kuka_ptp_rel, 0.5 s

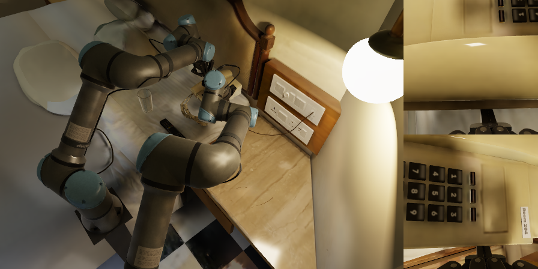R joints 123 -36 61 -149 -94 -55, 723 347 374, 52 25 -82, 86 -13 50, 1. L joints 107 -41 59 -109 -111 116, 748 521 370, 11 -36 -93, -98 13 -17, 0. Camera 21 -315 1318, 39 48 -79, 77 -64 0

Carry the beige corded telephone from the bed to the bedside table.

R: PTP_REL {A1 -6.52, A2 -7.50, A3 17.67, A4 -10.27, A5 3.60, A6 -5.41}
R: GRIP(0.3)
L: PTP_REL {A1 -7.26, A2 -5.42, A3 13.49, A4 -10.87, A5 0.40, A6 -7.76}
L: GRIP(0.0)
